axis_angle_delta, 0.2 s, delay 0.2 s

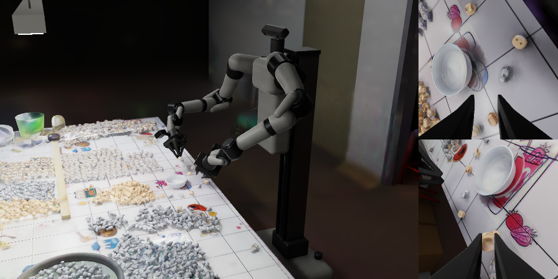R 419 -63 80, 5 84 -53, 56 -47 -68, 12. L 385 151 74, 18 -64 -75, -74 41 -53, 23. Camera 887 1715 825, -31 -89 -34, -95 33 0

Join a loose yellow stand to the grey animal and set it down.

right position: -0.6 -2.6 -2.3; rotation: -0.96 0.02 0.27 6.1; gripper: 0.0
left position: -0.4 -0.7 -1.1; rotation: 0.90 0.02 -0.44 8.8; gripper: 2.3
